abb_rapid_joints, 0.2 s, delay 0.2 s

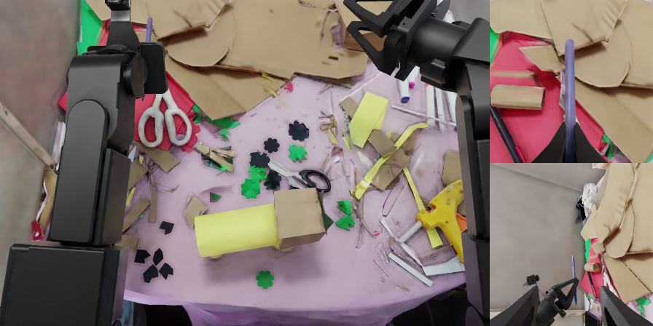R joints -47 12 11 -66 -87 -21 52, 669 -122 245, 64 73 -25, 1 -34 -94, 49. L joints 44 -1 -6 60 9 4 -60, 677 172 127, 69 -8 -72, -2 -100 9, 6. Camera 288 38 657, 38 -3 -92, -1 -100 3
T_ROB_R: MoveAbsJ [-47.1,11.8,11.3,-65.8,-86.5,-21.1,52.2], vmax, fine, tool0;
T_ROB_R: g_MoveTo 48.5;
T_ROB_L: MoveAbsJ [44.4,-0.6,-6.0,59.6,9.0,4.1,-60.0], vmax, fine, tool0;
T_ROB_L: g_MoveTo 5.6;

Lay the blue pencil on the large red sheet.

T_ROB_R: g_MoveTo 50.1;
T_ROB_L: MoveAbsJ [44.6,-0.8,-4.6,56.6,3.7,1.3,-61.1], vmax, fine, tool0;
T_ROB_L: g_MoveTo 1.5;
